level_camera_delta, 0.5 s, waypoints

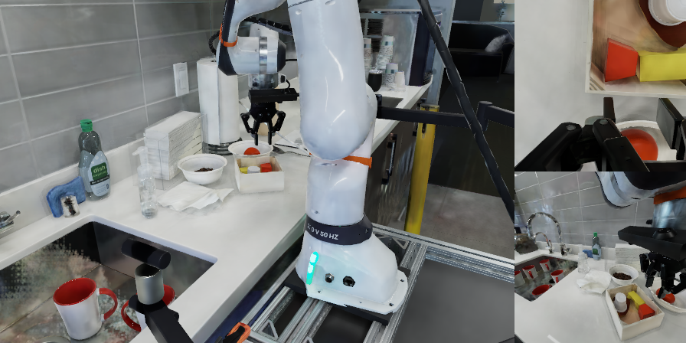R 17 411 1199, 0 100 0, -98 0 -21, 39. Camera 526, 0 39 92, 100 0 0

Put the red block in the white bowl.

R507504477500505501499
